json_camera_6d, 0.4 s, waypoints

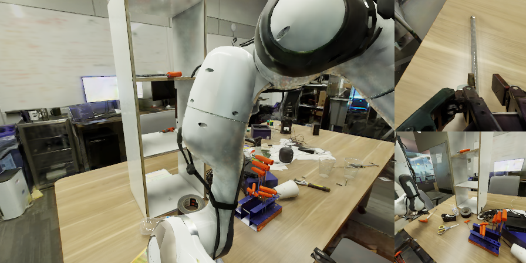R -166 442 483, -59 57 57, 54 -25 81, 23. Camera 627, -1 -96 -29
{"arm": {"position": [-0.166, 0.442, 0.483], "rotation": [-0.606, -0.779, 0.159, 0.536, -0.253, 0.805], "gripper": 0.023}}

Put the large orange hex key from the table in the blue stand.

{"arm": {"position": [-0.194, 0.471, 0.507], "rotation": [-0.610, -0.775, 0.163, 0.534, -0.251, 0.807], "gripper": 0.023}}
